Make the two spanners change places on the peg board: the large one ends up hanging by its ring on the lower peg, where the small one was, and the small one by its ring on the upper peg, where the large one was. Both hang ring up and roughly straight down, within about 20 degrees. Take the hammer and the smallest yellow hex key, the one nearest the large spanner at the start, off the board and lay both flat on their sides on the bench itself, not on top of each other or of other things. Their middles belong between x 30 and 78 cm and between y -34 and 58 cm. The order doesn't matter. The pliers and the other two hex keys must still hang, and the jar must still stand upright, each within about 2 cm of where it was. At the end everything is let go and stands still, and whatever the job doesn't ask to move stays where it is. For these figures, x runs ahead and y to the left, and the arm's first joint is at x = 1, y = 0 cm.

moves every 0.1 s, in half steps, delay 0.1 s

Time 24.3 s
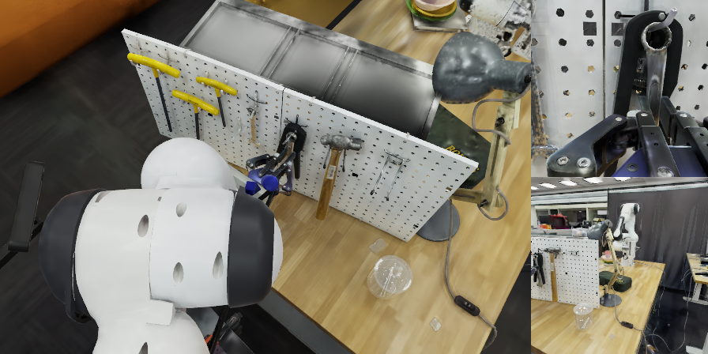C562 R517705378561500580580499439015e477593280

R502500501500500500485
R502500501500500500485
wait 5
R496494501
R494486500
R489484488501496502490
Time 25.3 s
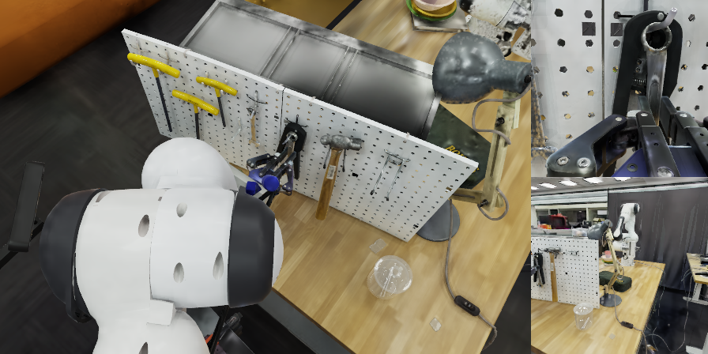C562 R518705378561500580580499439015e478593280

R484488477501494502490
R484492471501492502490
R485492473502492499490
R483486474
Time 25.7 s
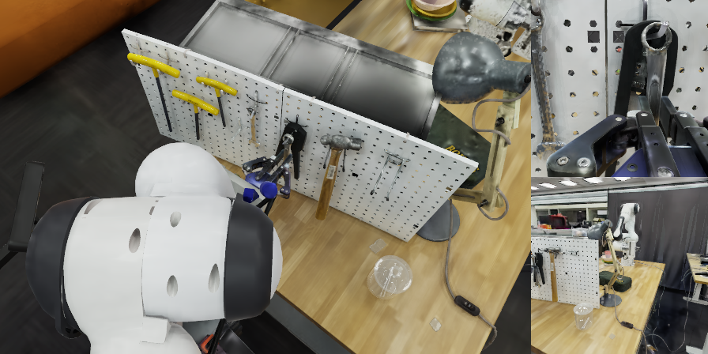C562 R515703374557501582582500443015e477590276

R484482469
R474480465
R469482461
R452512482500498500490
